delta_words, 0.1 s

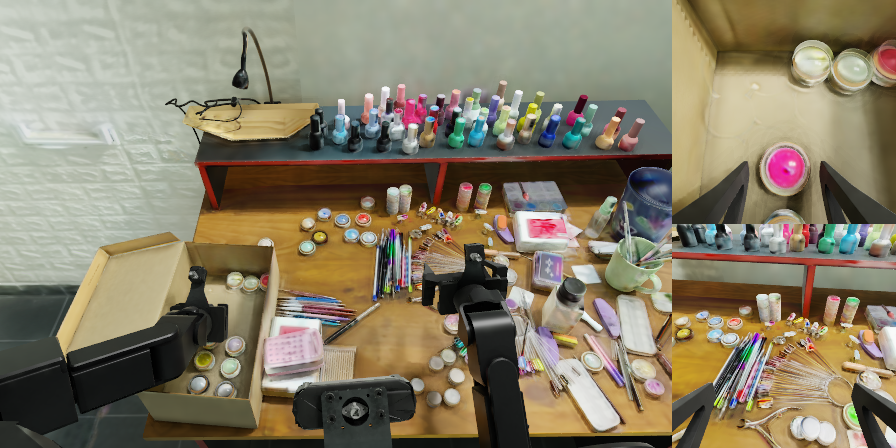R 202 696 507, -9 32 94, 99 -1 10, 99. L -267 825 485, 4 77 64, 100 -1 -4, 51. Camera 855, -1 75 66, 100 2 0

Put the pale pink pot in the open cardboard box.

R right 0 close 1 L right 6 up 37 away 9 tipaway 0 open 1
